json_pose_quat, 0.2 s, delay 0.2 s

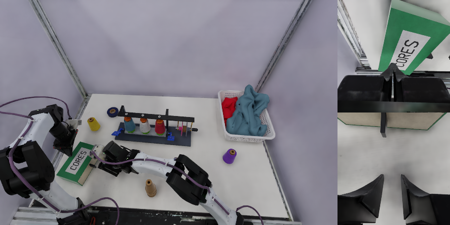R 226 237 41, 14 71 -69, 98 -18 1, 36. L 262 428 107, 1 0 -100, 2 -100 0, 0. Camera -73 -54 849, 63 3 -77, 5 -100 0
{"right": {"position": [0.226, 0.237, 0.041], "rotation": [0.248, -0.707, -0.588, -0.305], "gripper": 0.036}, "left": {"position": [0.262, 0.428, 0.107], "rotation": [0.002, 1.000, 0.012, 0.005], "gripper": 0.000}}

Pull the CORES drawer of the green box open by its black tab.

{"right": {"position": [0.229, 0.280, 0.070], "rotation": [0.280, -0.699, -0.555, -0.354]}}
